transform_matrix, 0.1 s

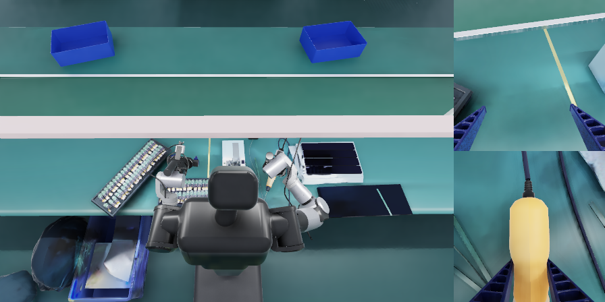R 378 -279 57, 38 -15 -91, -37 -93 0, 40. L 439 214 140, 81 -13 -58, -16 -99 0, 103. Camera -196 -1 1316, 49 -1 -87, 0 -100 1
right matrix: 0.847 -0.375 0.378 0.378 -0.342 -0.927 -0.153 -0.279 0.408 0.000 -0.913 0.057; gripper: 0.040
left matrix: 0.570 -0.158 0.806 0.439 -0.094 -0.987 -0.128 0.214 0.816 -0.003 -0.578 0.140; gripper: 0.103

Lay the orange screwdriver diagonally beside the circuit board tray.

right matrix: 0.792 -0.499 0.352 0.366 -0.455 -0.867 -0.205 -0.271 0.407 0.003 -0.913 0.050; gripper: 0.000
